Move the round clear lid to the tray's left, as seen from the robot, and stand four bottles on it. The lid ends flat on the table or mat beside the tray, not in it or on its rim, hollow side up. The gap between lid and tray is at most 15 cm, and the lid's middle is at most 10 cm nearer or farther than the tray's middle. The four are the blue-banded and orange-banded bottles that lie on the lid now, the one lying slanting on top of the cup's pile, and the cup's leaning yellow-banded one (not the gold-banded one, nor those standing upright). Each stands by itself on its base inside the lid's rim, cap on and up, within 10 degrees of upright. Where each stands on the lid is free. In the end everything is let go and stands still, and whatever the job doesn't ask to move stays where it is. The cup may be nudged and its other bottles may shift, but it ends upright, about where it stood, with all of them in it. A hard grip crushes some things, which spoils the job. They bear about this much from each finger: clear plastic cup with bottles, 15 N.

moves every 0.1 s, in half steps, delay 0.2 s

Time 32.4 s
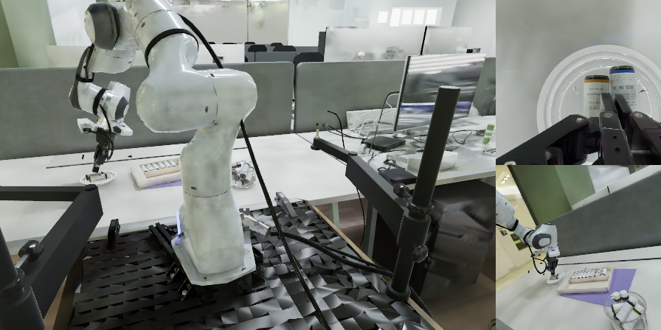C522 R350619533464591479450500587001e428491466

hold
hold
hold
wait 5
R503502498
R503502498
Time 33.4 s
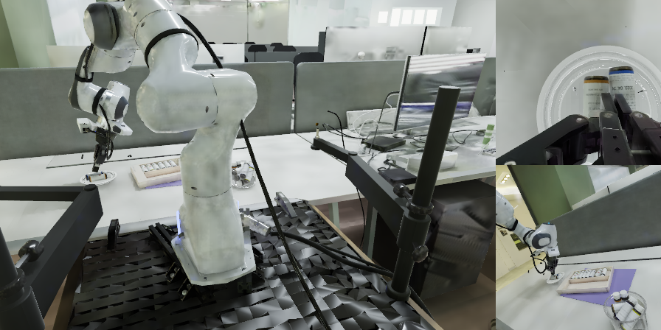C522 R350618533465591480450500587001e428490466

R503502498
R503502498
R501512497
R498520497
R497532499
R497540502
R494538506
R494530509
R492524510
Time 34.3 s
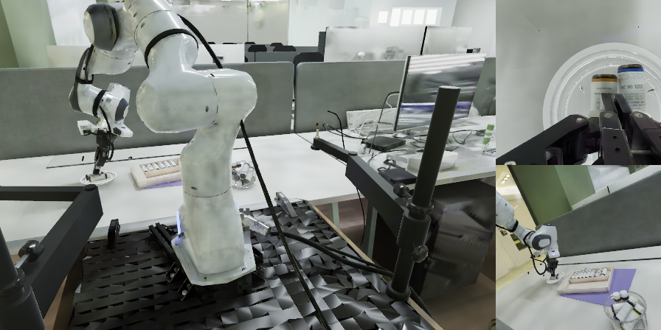C522 R351621531466591478450502587001e427491466

R492524510
R497524499
R502524492
R507522484
R510522475
R517522466
R522522459
R524524455
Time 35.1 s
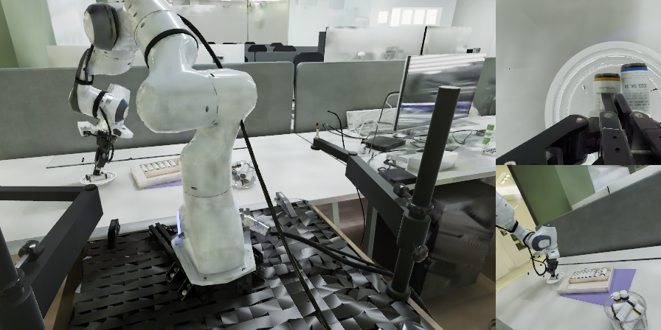C522 R351621531466592479451501587001e427490466

R524522455
R522524459
R517522466
R511520479
R504514491505500504499
